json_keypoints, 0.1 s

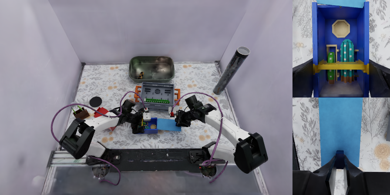R 176 -142 85, 5 62 -79, 100 -9 -1, 14. L 186 68 46, 0 -76 -65, -100 -1 1, 82. Camera -196 38 975, 54 1 -84, 0 -100 -1
{"right": {"points": [170.2, -216.3, 179.4, 159.6, -140.6, 85.3, 193.4, -143.8, 85.0]}, "left": {"points": [186.1, 159.1, 124.7, 135.2, 67.6, 46.9, 237.2, 68.7, 45.9]}}

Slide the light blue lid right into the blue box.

{"right": {"points": [169.7, -213.9, 179.0, 164.9, -139.5, 84.3, 185.3, -141.5, 84.0]}, "left": {"points": [185.9, 159.4, 124.4, 145.8, 68.0, 46.6, 226.1, 68.7, 45.8]}}
